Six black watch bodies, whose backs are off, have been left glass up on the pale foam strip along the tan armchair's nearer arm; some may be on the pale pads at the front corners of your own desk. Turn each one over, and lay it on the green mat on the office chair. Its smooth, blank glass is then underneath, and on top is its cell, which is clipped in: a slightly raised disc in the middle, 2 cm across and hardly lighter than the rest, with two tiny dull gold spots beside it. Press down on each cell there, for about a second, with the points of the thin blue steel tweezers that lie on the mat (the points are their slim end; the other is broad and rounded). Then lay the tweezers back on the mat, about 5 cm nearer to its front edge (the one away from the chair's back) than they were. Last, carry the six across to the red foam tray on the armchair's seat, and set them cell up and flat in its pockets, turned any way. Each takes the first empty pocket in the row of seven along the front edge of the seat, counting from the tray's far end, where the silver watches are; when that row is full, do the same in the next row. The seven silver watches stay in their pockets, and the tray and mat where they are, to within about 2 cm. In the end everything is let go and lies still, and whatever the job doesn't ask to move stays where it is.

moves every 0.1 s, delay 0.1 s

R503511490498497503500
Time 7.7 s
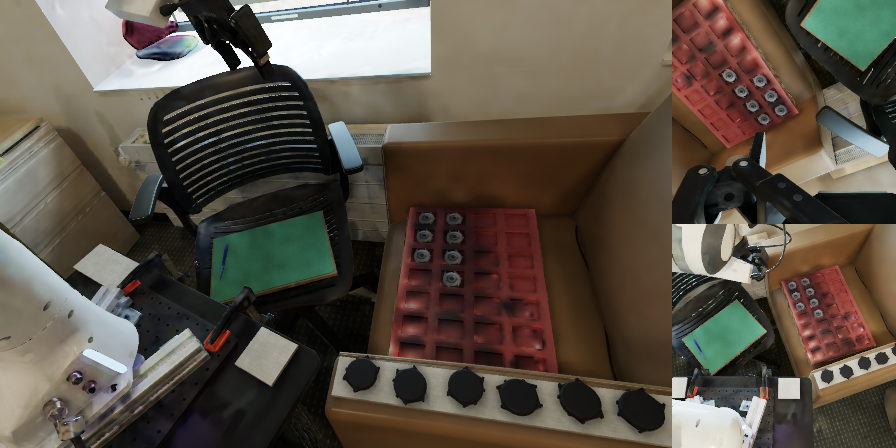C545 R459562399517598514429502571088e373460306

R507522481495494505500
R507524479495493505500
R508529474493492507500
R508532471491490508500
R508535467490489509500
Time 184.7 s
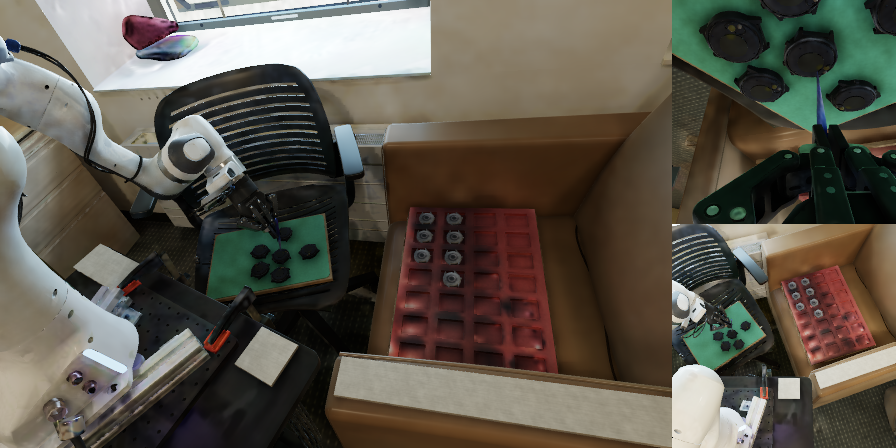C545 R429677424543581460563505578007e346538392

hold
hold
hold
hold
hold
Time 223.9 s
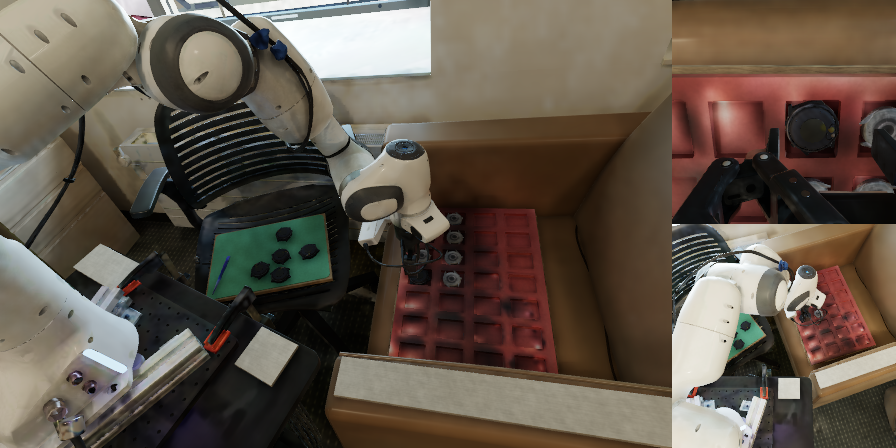C545 R510693401500600501523499597072e444540373

R451485496
R454487496
R456487498
R453486501
R463486500
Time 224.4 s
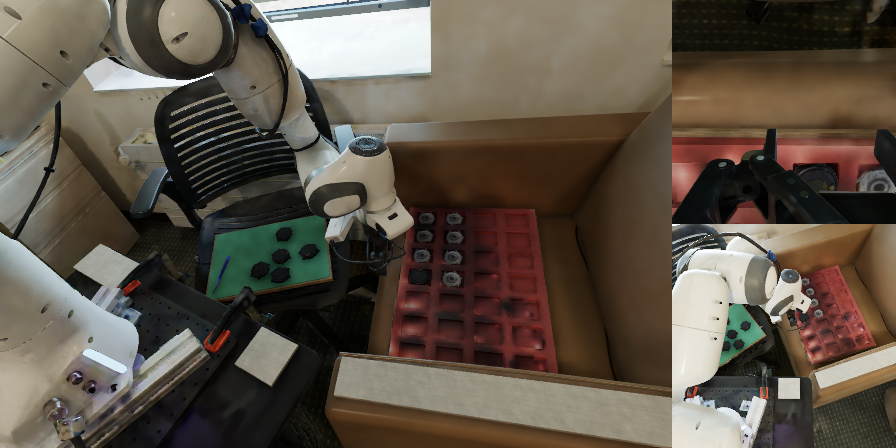C545 R493692403499600501523500597072e440531377

R462485502500500498507
R461484504500500498507
R456484506500501498506
R465485504
R464485506
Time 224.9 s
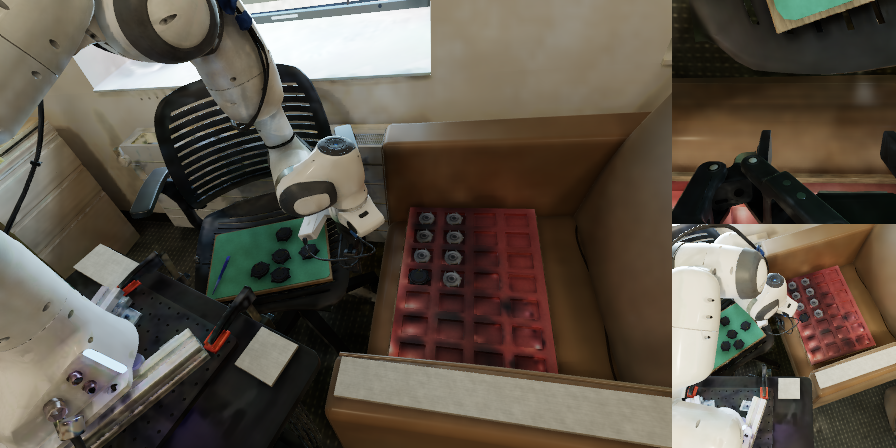C545 R480691407499600501521499598080e436527380

R463485508
R459485510499502498500
R469486507499502498500
R468485509499502498505
R468484511499502497505
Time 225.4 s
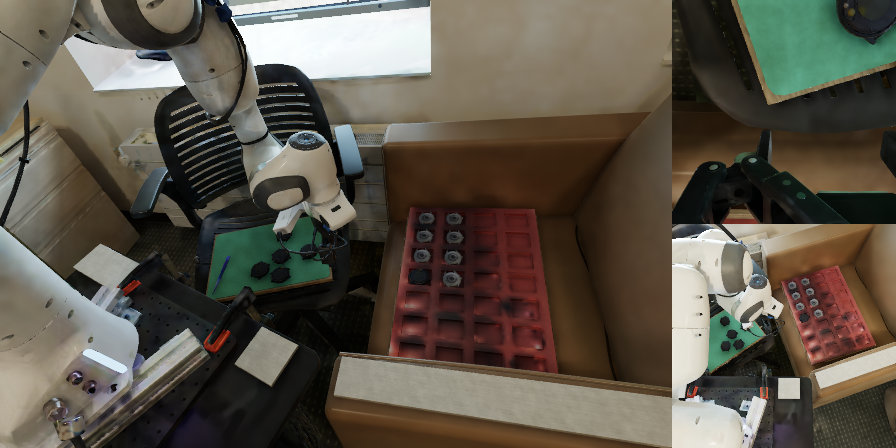C545 R466689412498600501521499598080e430524385

R464484514499502497500
R472485510499502497500
R471485513499502497500
R470485515500502497500
R468484518500503498500e469485511
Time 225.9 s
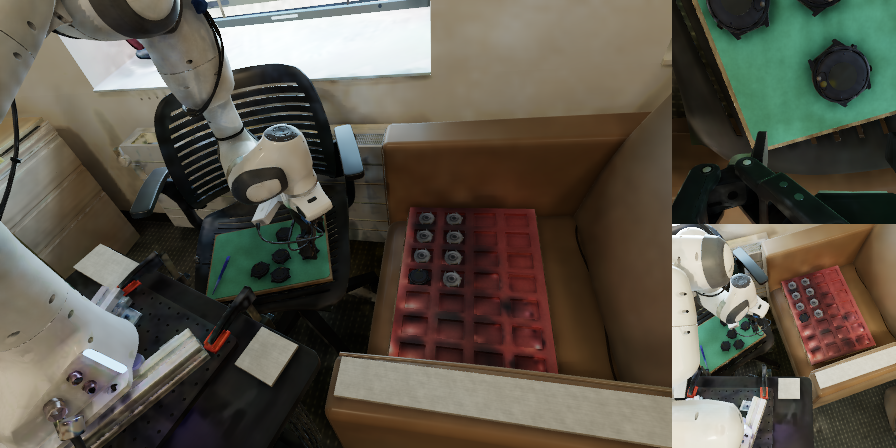C545 R452687420498600501521500598085e421522390

R476485512500502498500
R475485515499502498500
R474485518499502498500
R471484522499503498500
R477486516499503498500
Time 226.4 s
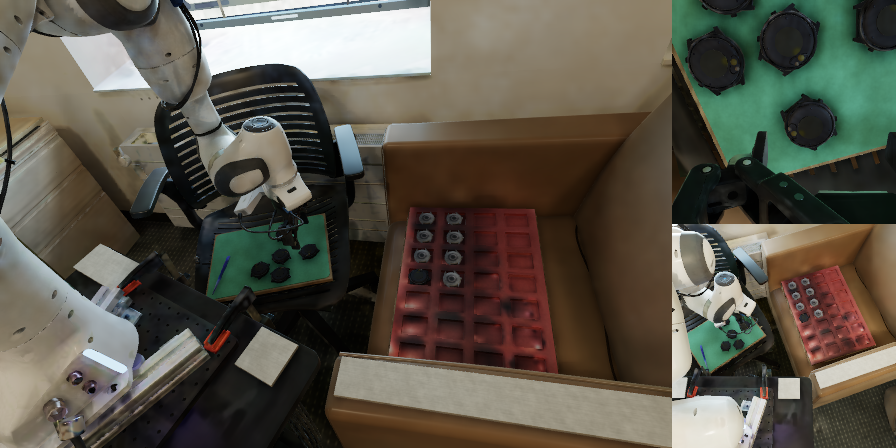C545 R443685427499600501521499598085e413520393

R477485520
R479486521
R480486523
R482487523
R485492520
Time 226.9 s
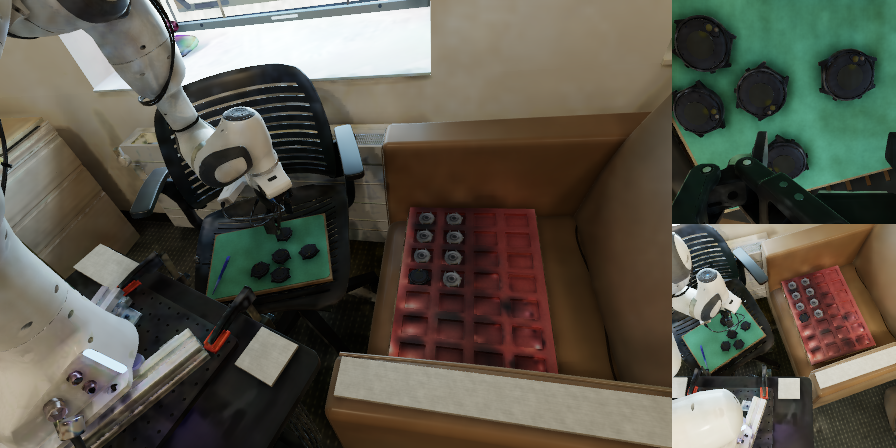C545 R433682436500600501521499598085e402518396

R489498516
R493501512
R497504510
R499506508
R499508508
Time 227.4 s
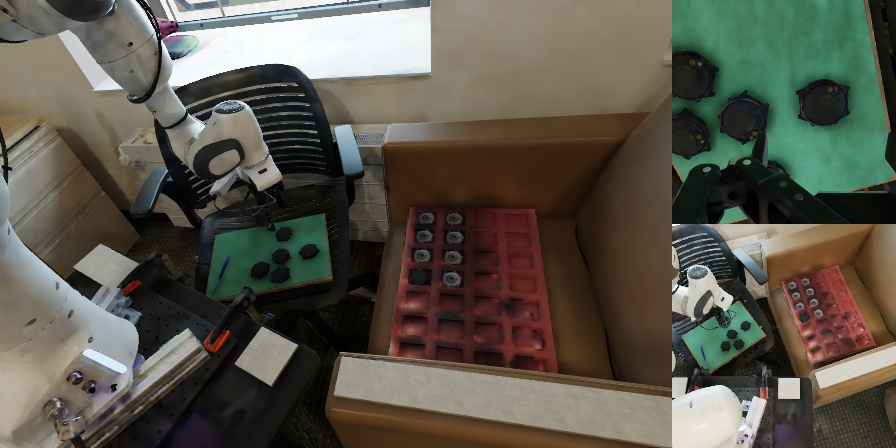C545 R427681441499600501522499598085e396519397

R499508508
R498508508
R499507507
R500506505
R502504504
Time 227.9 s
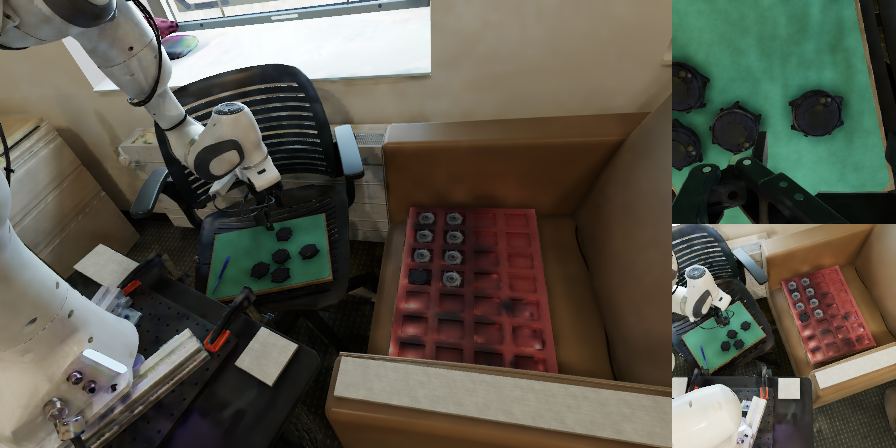C545 R426683443499600501522499598085e395521398

R503503502
R504502502
R504502501
R503502501
R502502501
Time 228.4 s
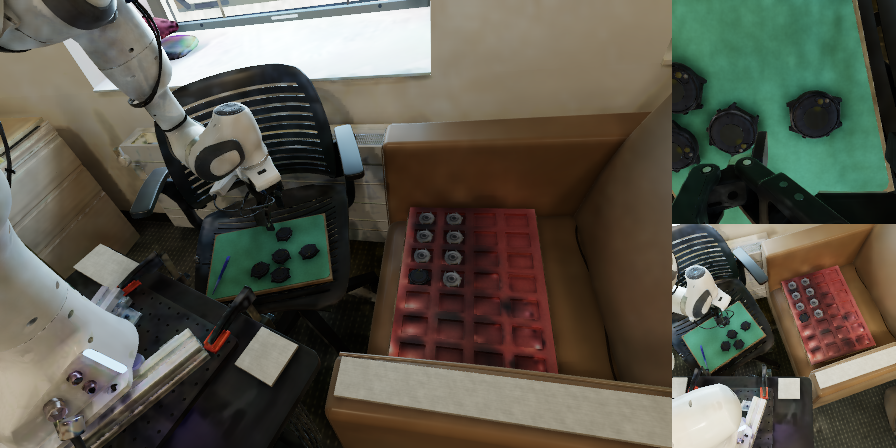C545 R426683444500600500522500597085e394522398

hold
hold
hold
hold
hold
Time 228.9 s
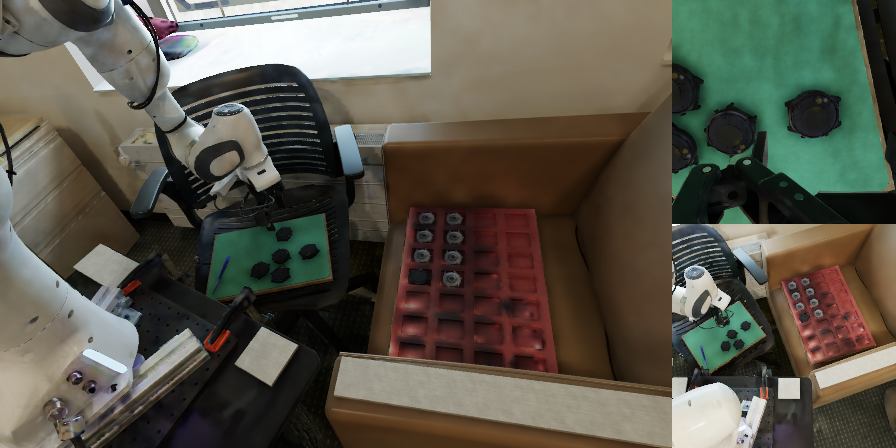C545 R426684444501600500523500597085e393523399

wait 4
R499509500500500501495
R499520499500500501495
R500530499500500501491
R500537500500500501495
R500536502501500500495
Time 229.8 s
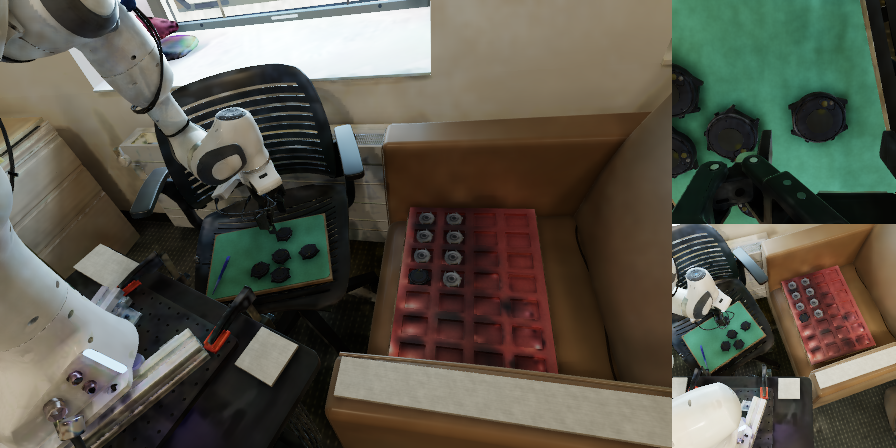C545 R426688443500600499523501597077e393526399

R501532504
R501522505
R501513506
R501506506
R501503506
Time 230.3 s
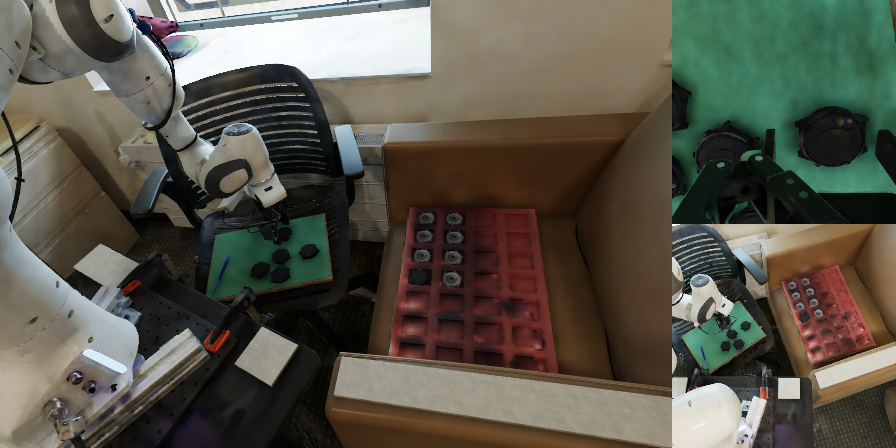C545 R426697443500600498522502597074e394534400

R501502505503500500492
R501502503502500500492
R501502501501500500460
R501502499500499500460
R500501500500499500460
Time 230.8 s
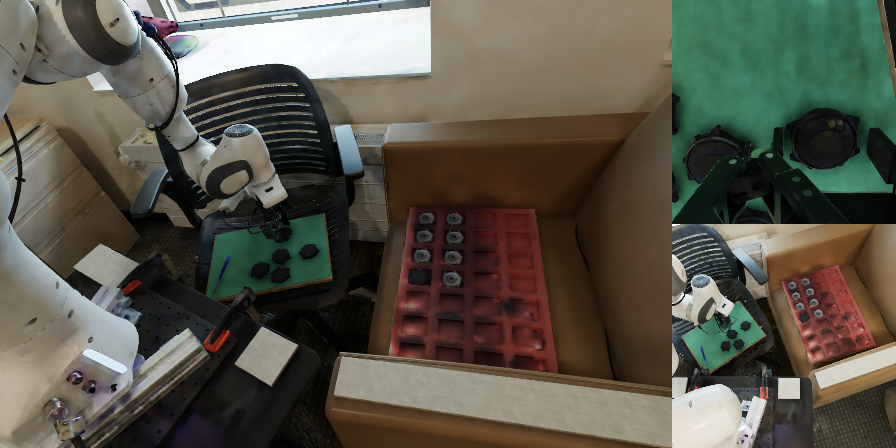C545 R426697444500600500524500597053e395535400

R500501500500498500460
R500489500500498500460
R500477500500499500460
R509462491500499500460
R517448480
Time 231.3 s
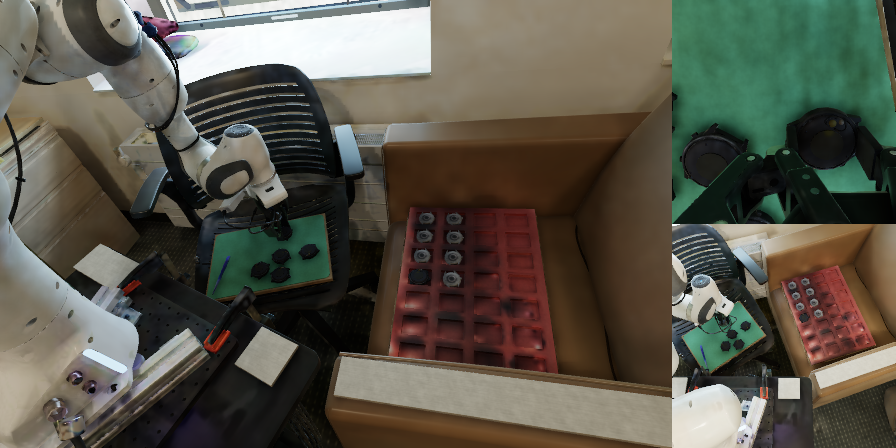C545 R427696445501600501523499597046e397533399

R527453467
R532464458
R533476454
R521485463
R519489465
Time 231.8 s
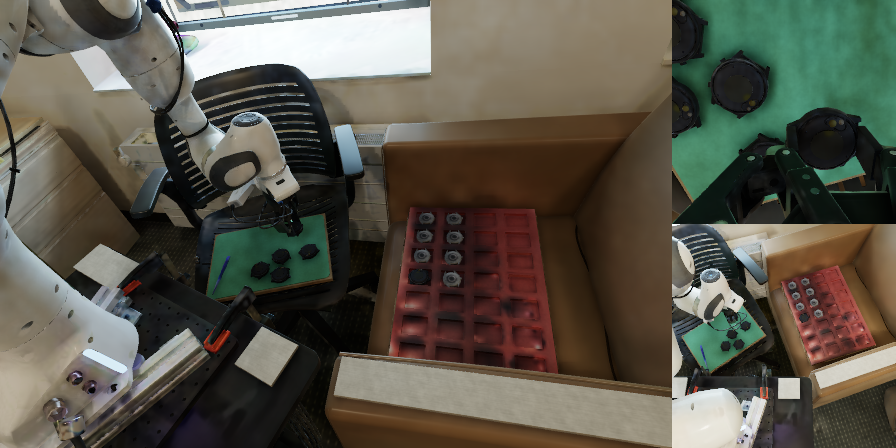C545 R440687435501600501523499597046e405525397

R520490468
R524490466
R518489472
R521489471
R524489471
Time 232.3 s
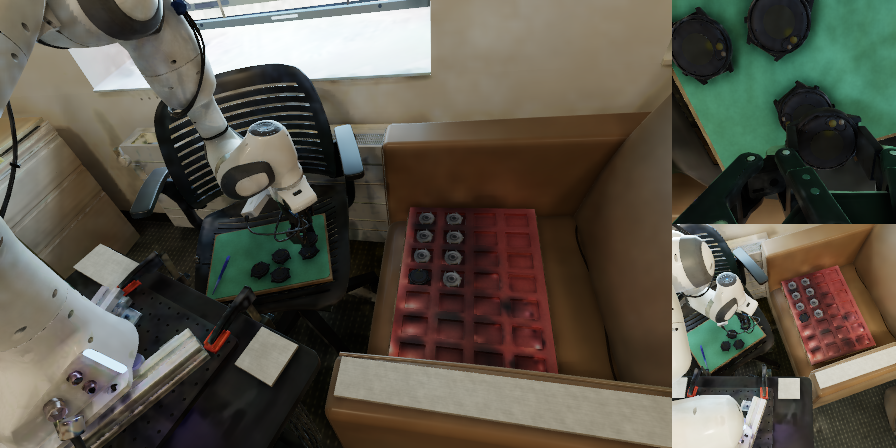C545 R449688426501600501523499597046e414524393

R528489468
R521489474
R522489473
R524489472
R528490470
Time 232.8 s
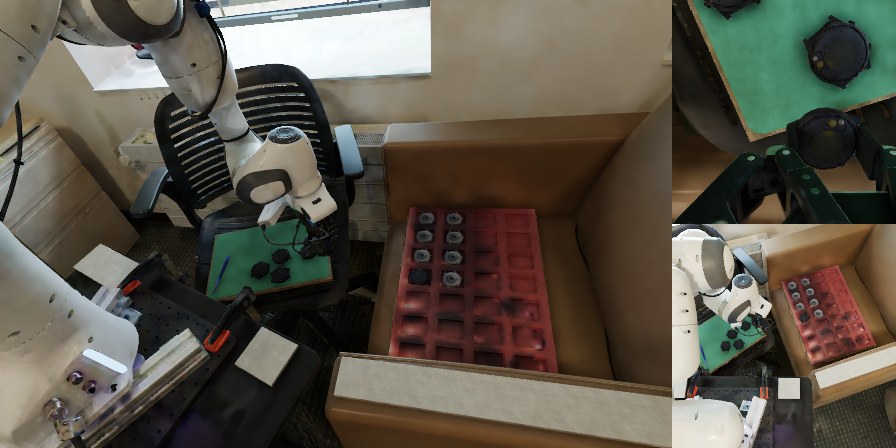C545 R460688417501600501523499597046e423524389

R520490475
R523491474
R525491474
R529492472
R522492478
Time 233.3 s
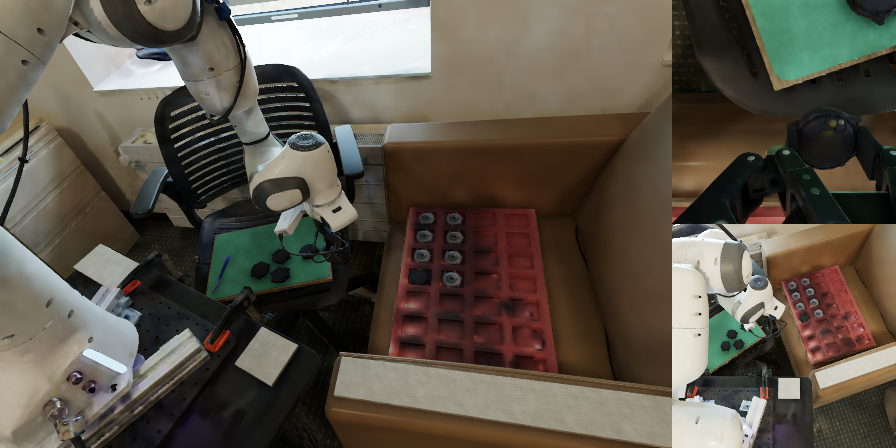C545 R471688408501600501523499597046e431524384

R526493478
R529494478
R534495476
R526496480
R528498479
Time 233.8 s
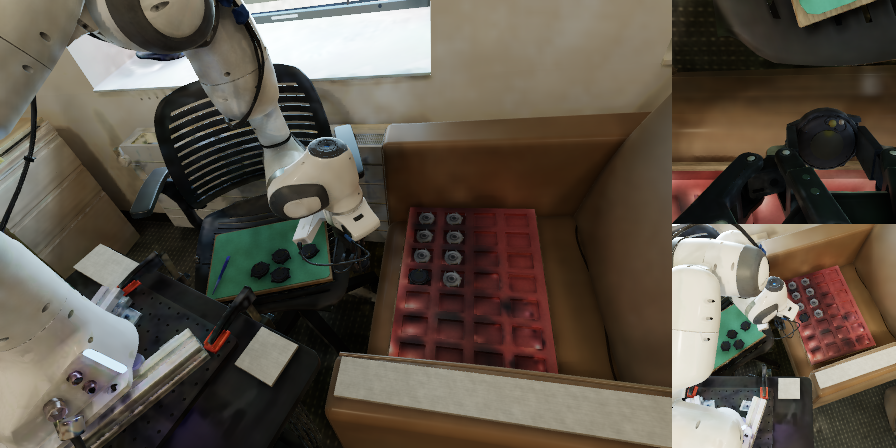C545 R482688400502600501523498597046e438524378

R529499478
R534501476
R526501481
R529502480
R531503480
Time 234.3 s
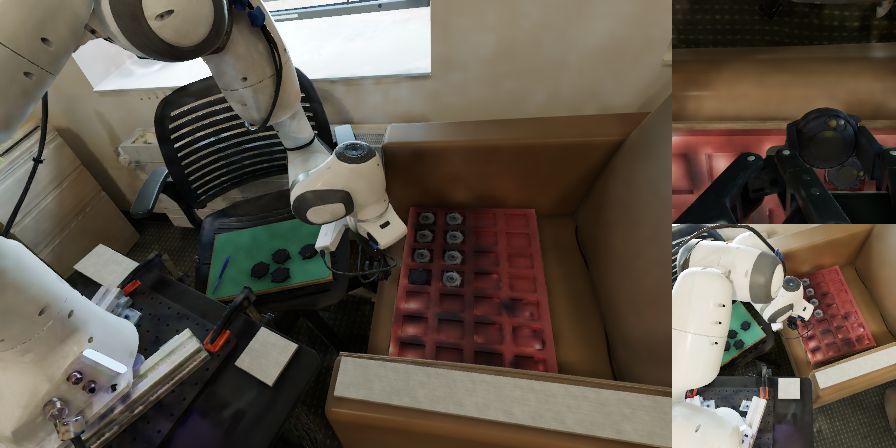C545 R495687392502600502523498597046e444525372

R536503477
R528503482
R528510482
R526517484
R525520485
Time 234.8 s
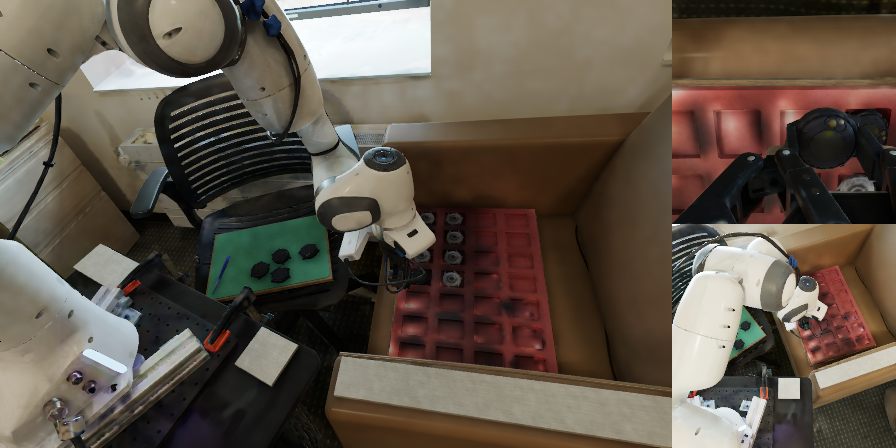C545 R507689385502600502523498597046e448529367

R518525489
R511527493
R505526497
R502523499
R501516500
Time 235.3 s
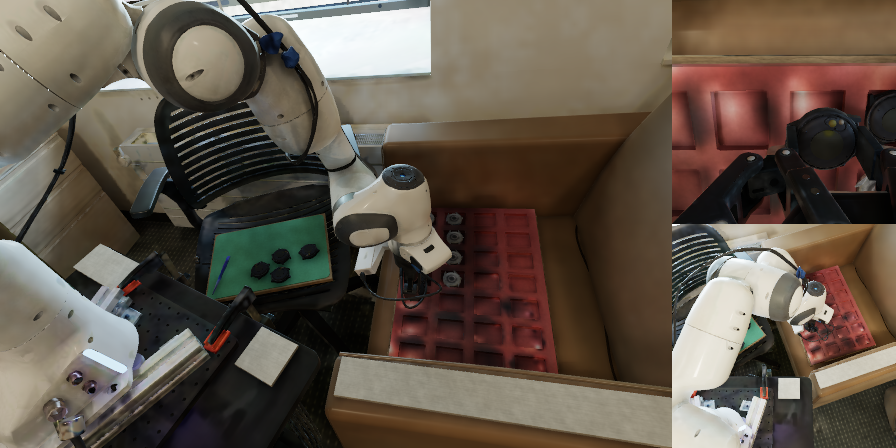C545 R512696382502600502523498597046e451537365

R501512500
R501509500
R500508499
R500509498
R499510498
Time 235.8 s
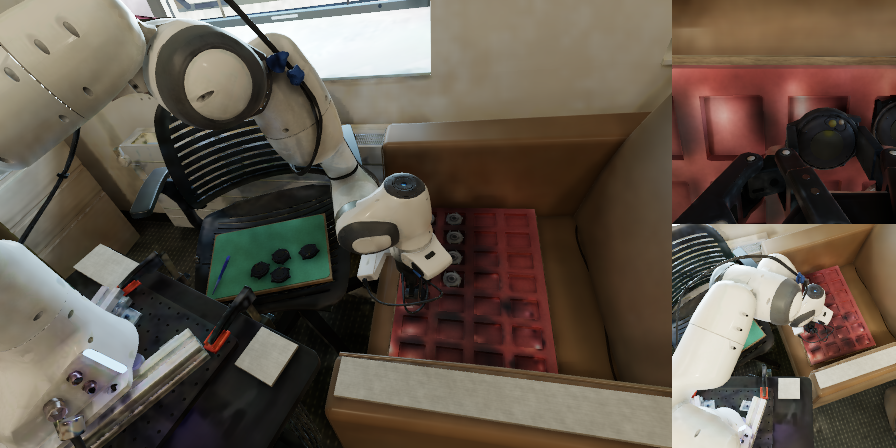C545 R512701383502600502523498597046e451543365

R499510498
R499507498
R499504498
R499501498
R499499498
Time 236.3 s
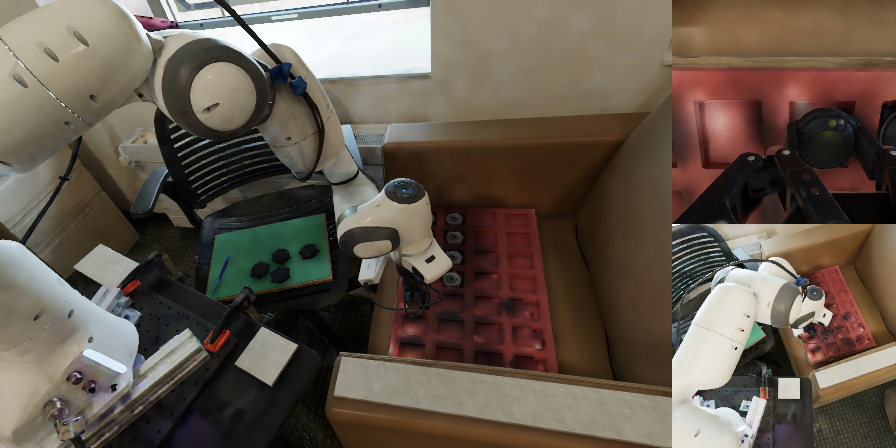C545 R512704383502600502522498597046e451545365

R499499498
R499499498
R499499498
hold
hold
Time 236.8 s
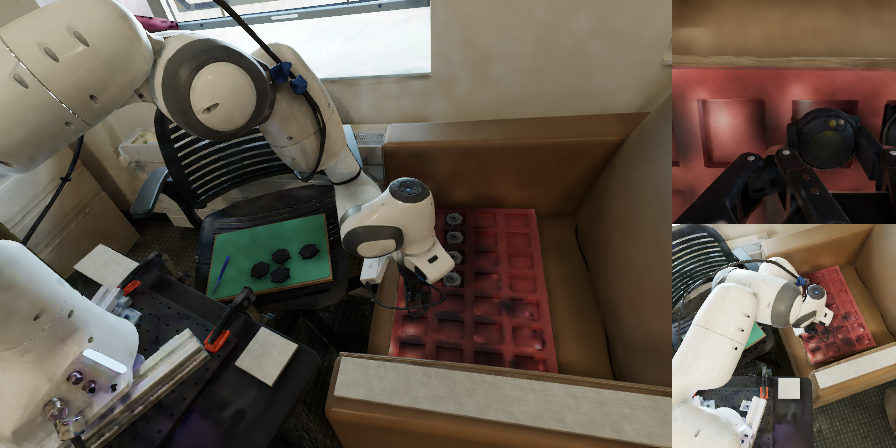C545 R512704382500600501522499597046e451545365

hold
hold
hold
hold
R499499500500500500514
R499499500500500500512
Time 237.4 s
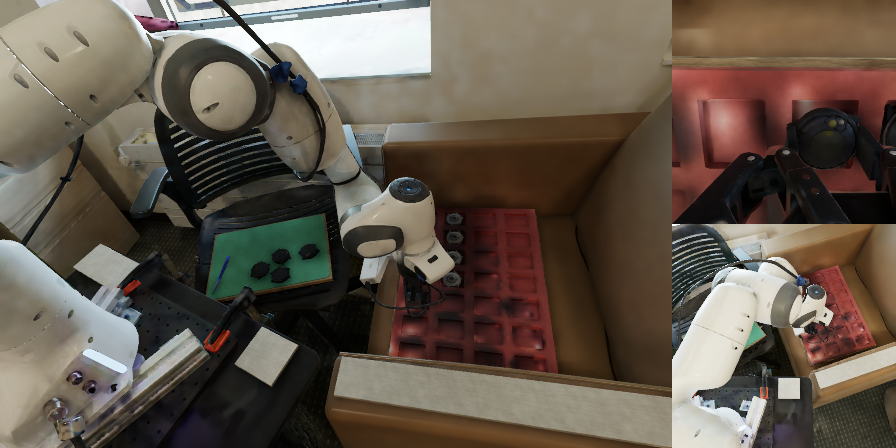C545 R512704382500600501522499597046e451545365

R499498500500500500512
R499498500500500500506
R499487500
R499476500
R489462505500500500512
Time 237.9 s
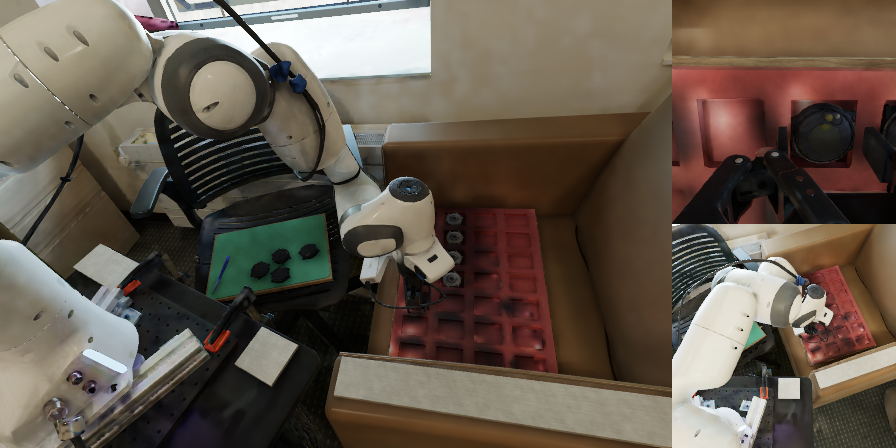C545 R512703383500600500522500597057e451544365

R478451511500500500512
R464459518500500500515
R455471522500501500506
R450485524500501500505
R450492524500501499504
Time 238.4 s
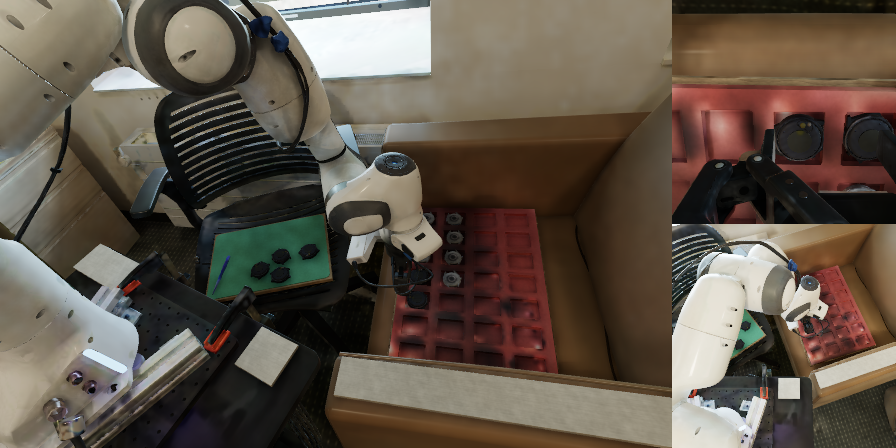C545 R505693389499600500522500598075e447533370

R452495523
R455494523
R457491524
R459488524
R459487525
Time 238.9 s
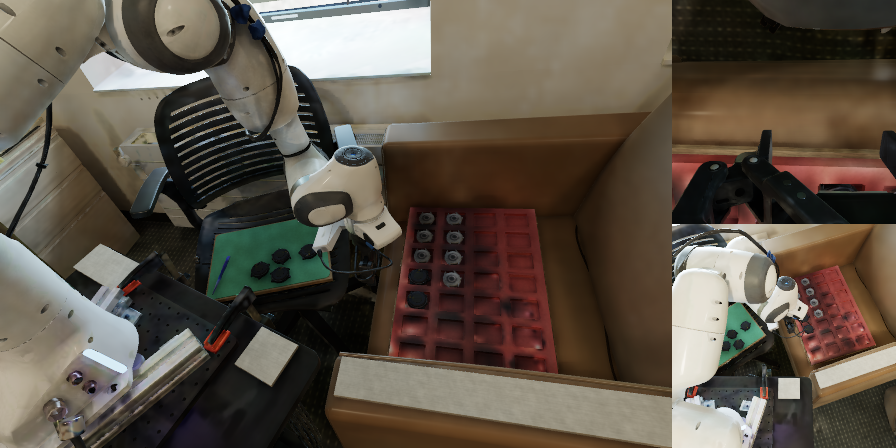C545 R488693398499600499521501598079e440530377

R459485525502502499507
R458484525501501498506
R459483525501501498505
R459481524
R459480525
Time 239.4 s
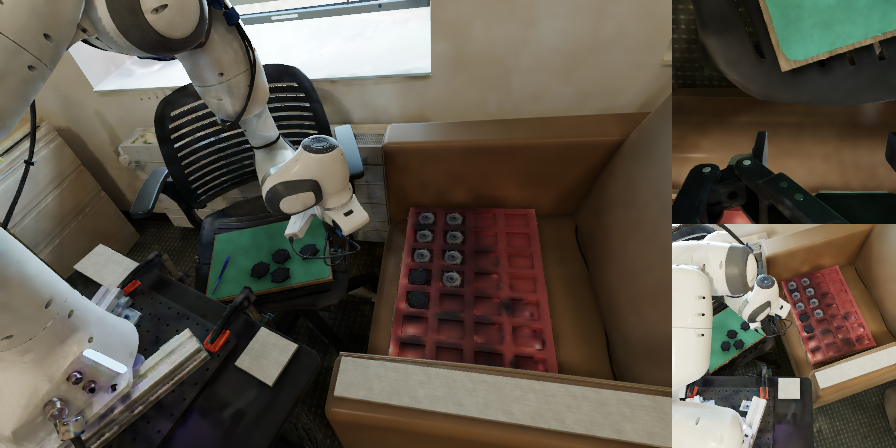C545 R472690408499600499521501598085e431526384

R459479524
R460478524
R463478522
R468479519
R474481515
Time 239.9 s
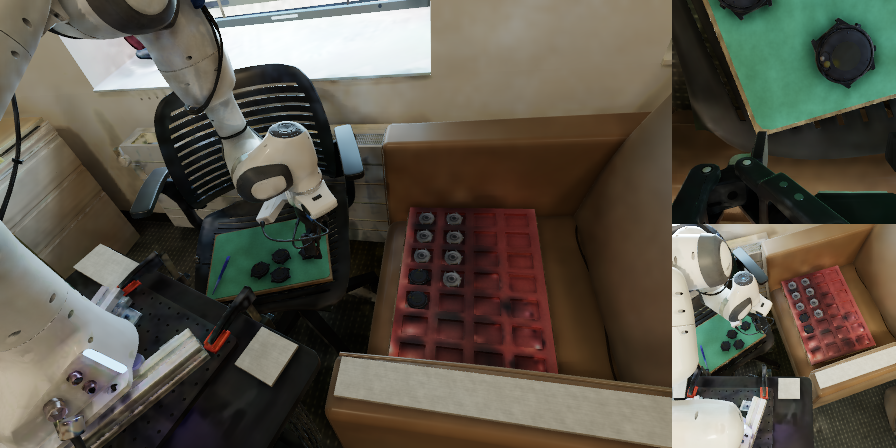C545 R455685418499600499521501598085e420521390

R484485509
R489491506
R492495505
R493498505
R493499505
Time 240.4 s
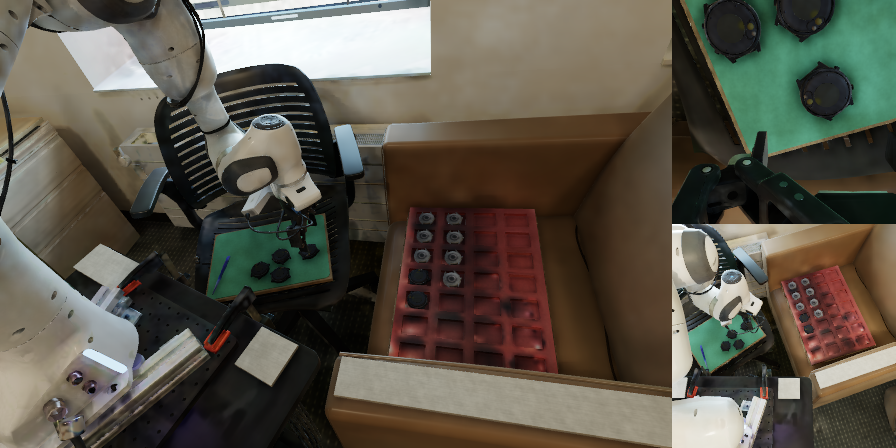C545 R449683422499600499522501598085e415518391

R493500506
R493502506
R493503506
R493504506
R496504504
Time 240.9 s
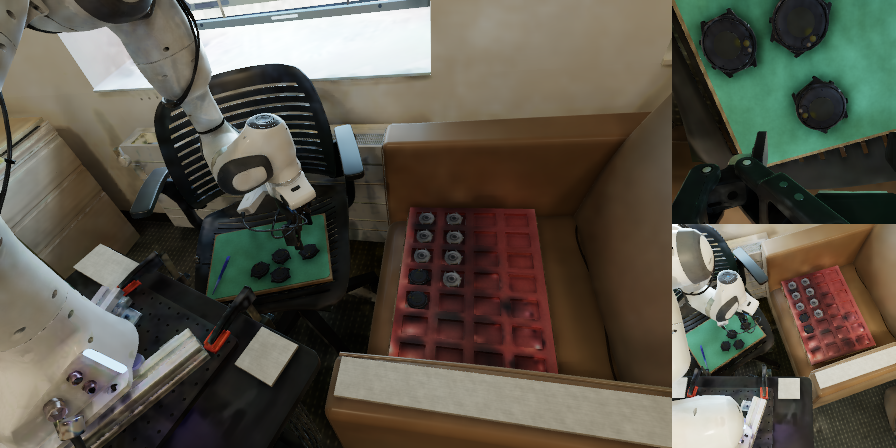C545 R446683423499600499522501598085e413518392

R498504503
R501503502
R502503502
R502502502
R502502503
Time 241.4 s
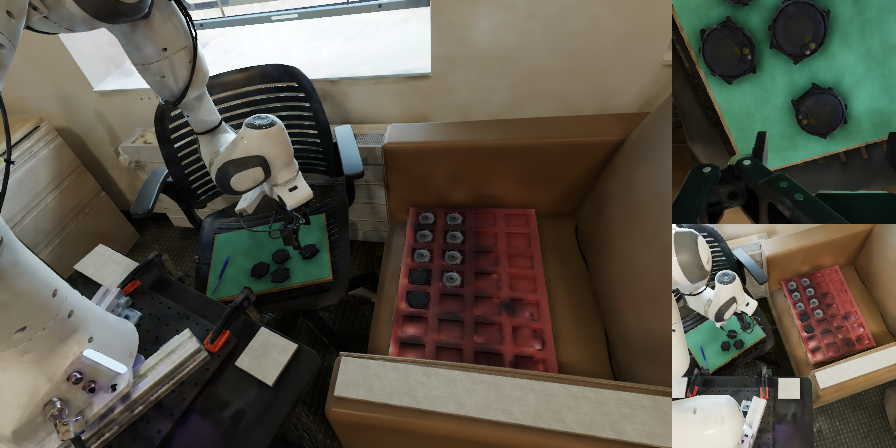C545 R446683423499600499522501597085e412519393

R500502503
R500502503
R500501502
R501501502
R501500502
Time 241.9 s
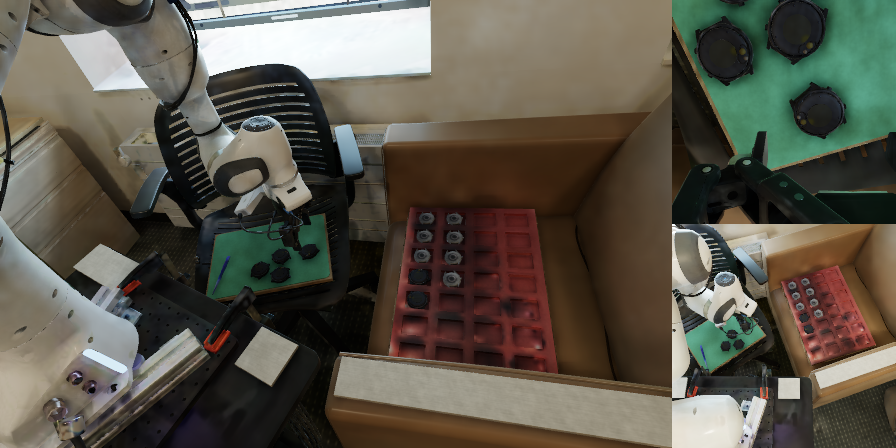C545 R446684424501600500523500597085e412519393

R501500502
hold
hold
hold
hold
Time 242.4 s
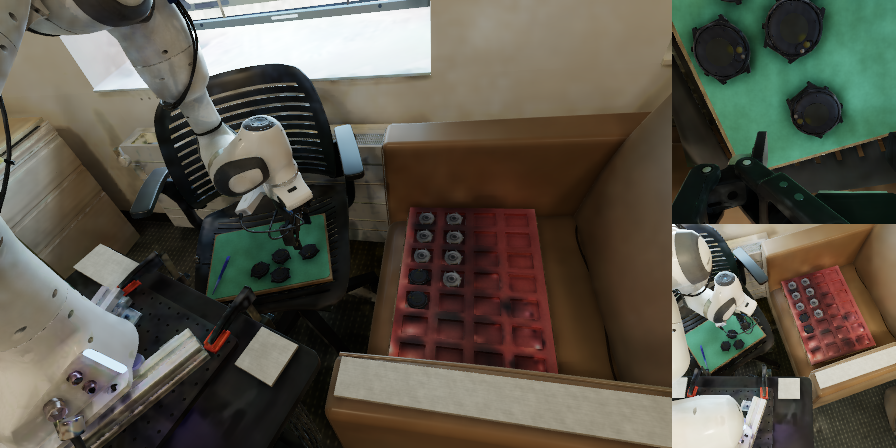C545 R446684424501600500522500597085e412520393

hold
R500511499500501501494
R499522500500501501494
R499531500500500501491
R499537500
R501535501501500500495
R503531502
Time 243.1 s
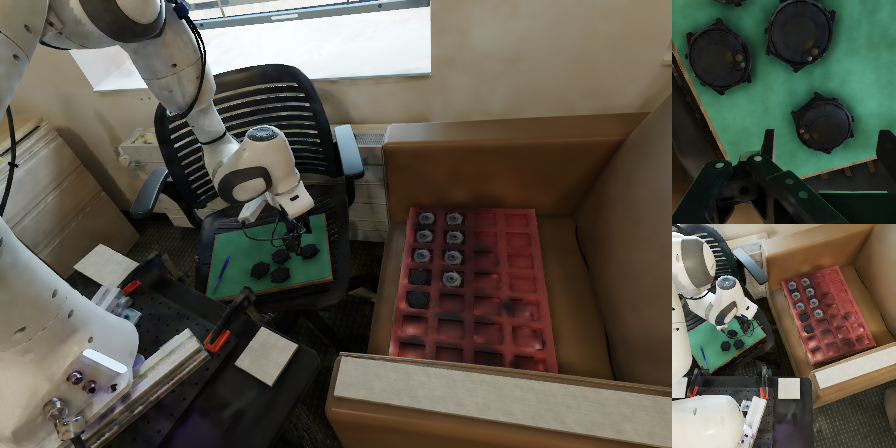C545 R445693423500600499522501597075e413526394

R503521503
R503512504
R503505504
R502501504
R502499503501500500491
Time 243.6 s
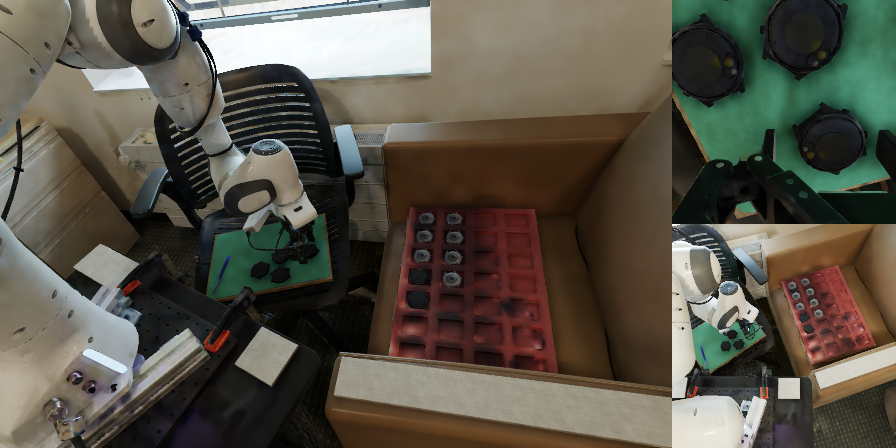C545 R445698424500600500522500597074e415533394

R501500502501500500491
R501500501500500500460
R500500500500500500460
R500501499500500500460
R500501499500500500460
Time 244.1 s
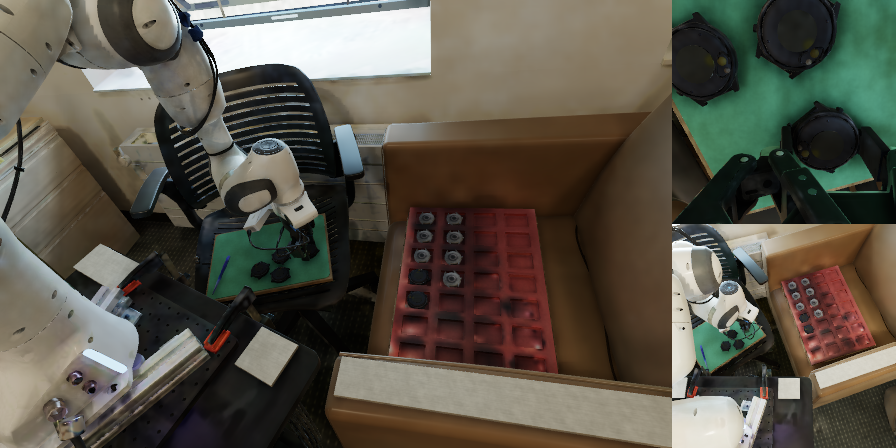C545 R446698424500600500523500597049e415533394

R500489499500500500460
R500476499500500500460
R510462490500500500460
R518448480
R526454468
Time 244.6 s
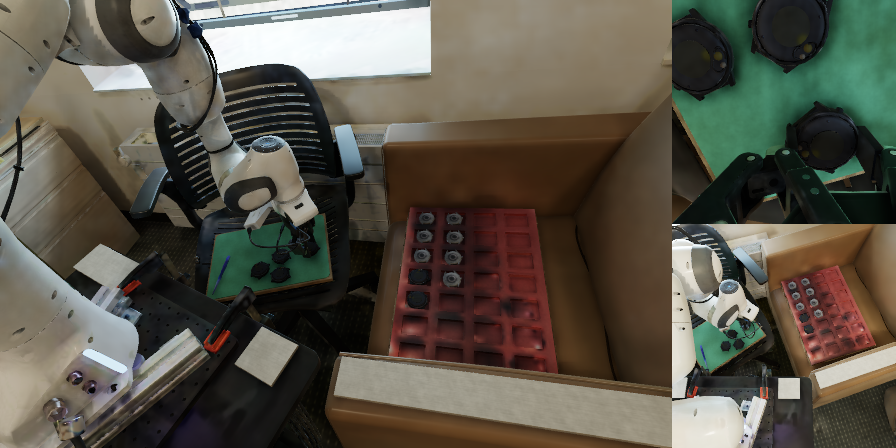C545 R448694425501600501523498597046e417530393

R531465460
R532478456
R520487465
R518491468
R519492470
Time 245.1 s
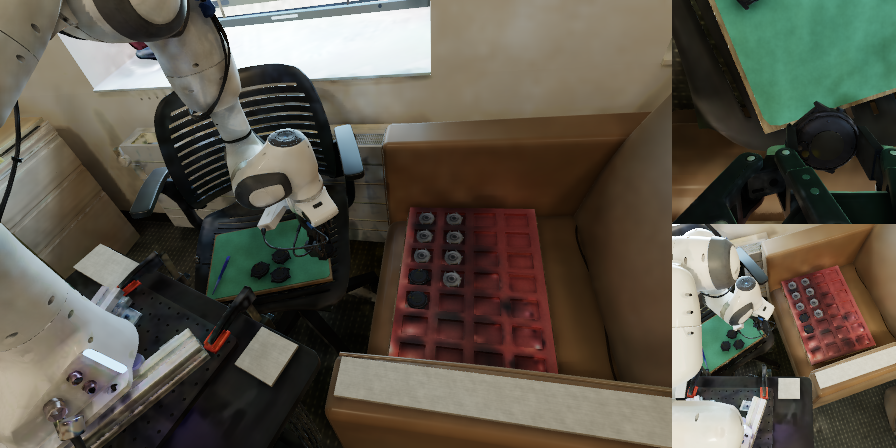C545 R460688413501600501524499597046e426523387

R523492468
R518492475
R521492473
R522493472
R526493468
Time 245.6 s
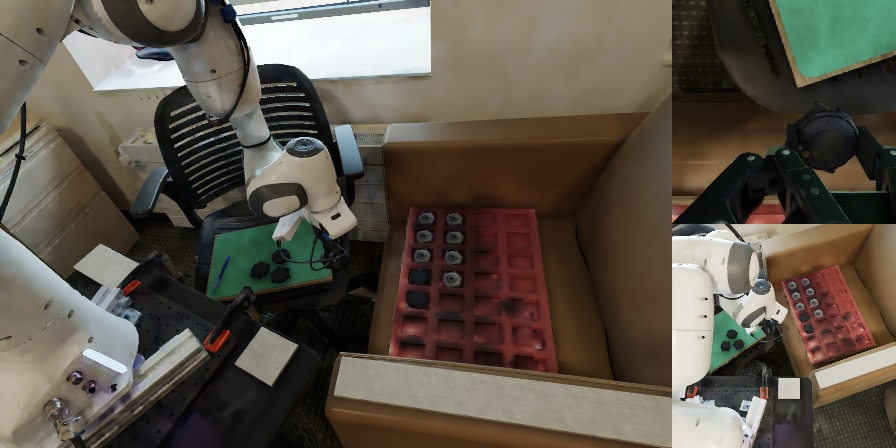C545 R471688402501600501523499597046e435522380

R520493475
R522494473
R523495473
R527496471
R521496477
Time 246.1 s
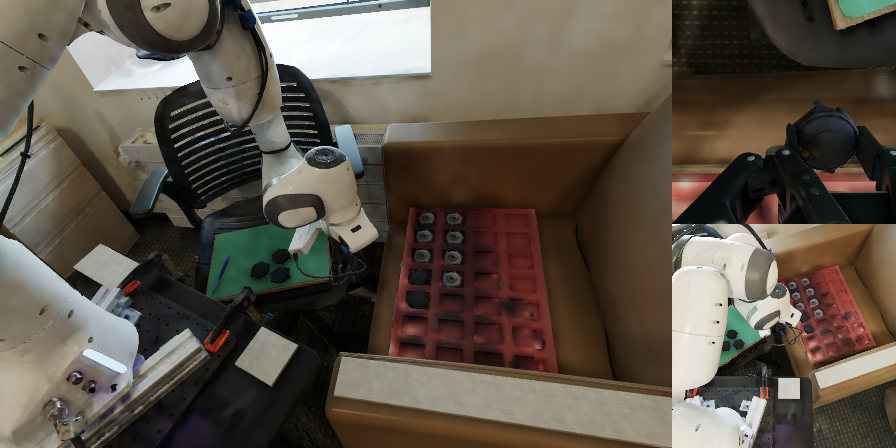C545 R480688392501600501523499597046e441522374

R525497475
R527498474
R530499471
R523500476
R524501475
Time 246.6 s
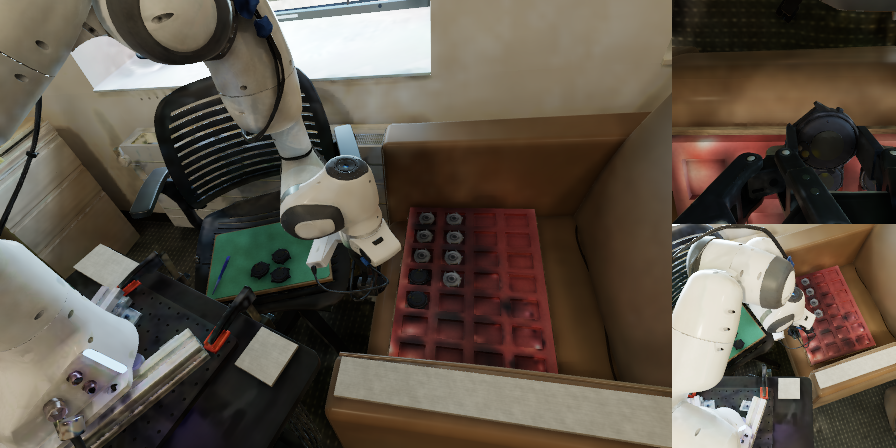C545 R491687382502600501523498597046e447523367

R526503474
R530503470
R524503476
R524509476
R523515477
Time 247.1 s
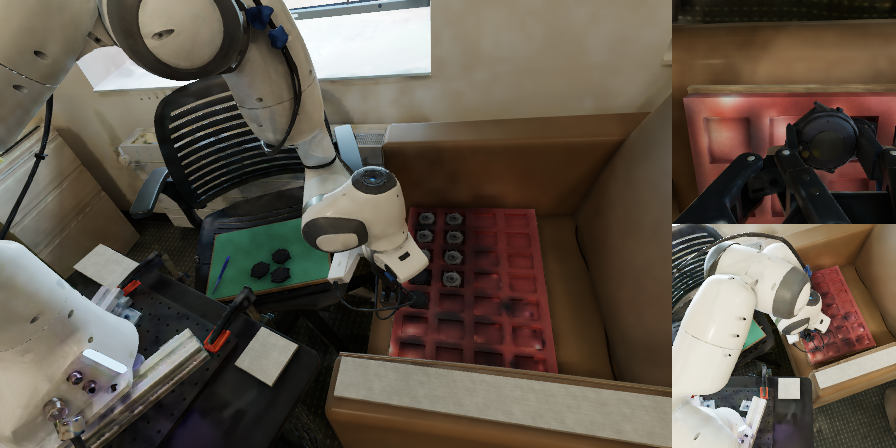C545 R502688371502600501524498597046e453525360

R523518478
R517524484
R510527491
R505527497
R502525500
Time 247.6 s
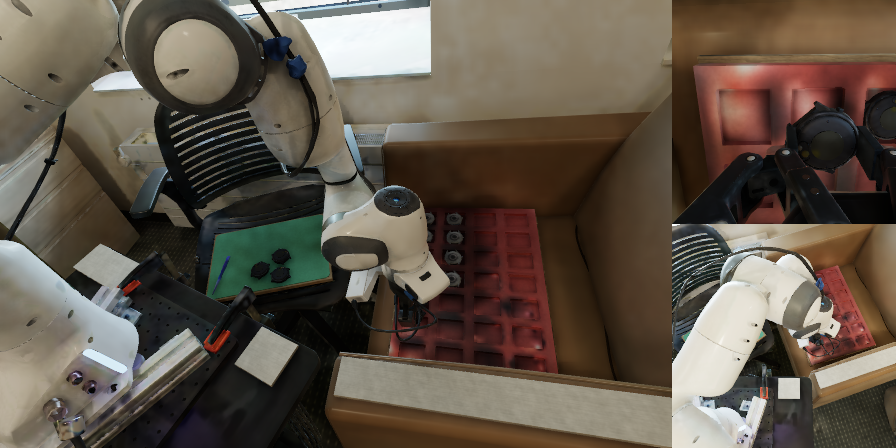C545 R508694365502600501524498597046e456531355

R501518502
R501514502
R501511502
R501510502
R500510501
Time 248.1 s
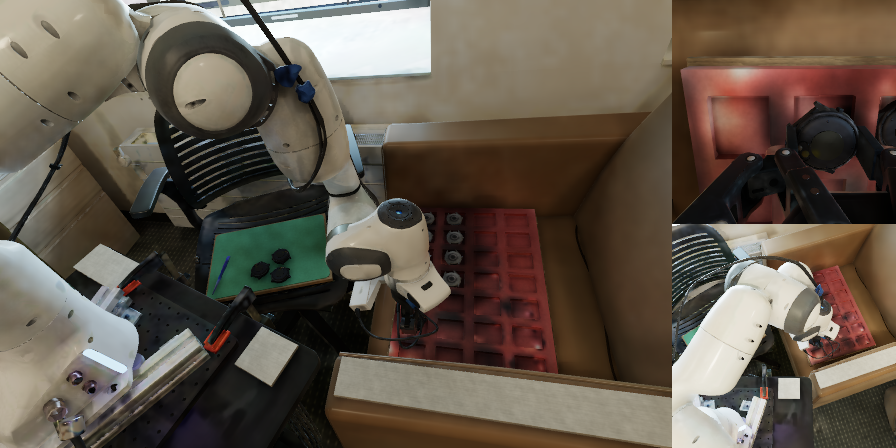C545 R508700365502600501523499597046e457537355

R500511501
R499511501
R499508501
R500505501
R500502501
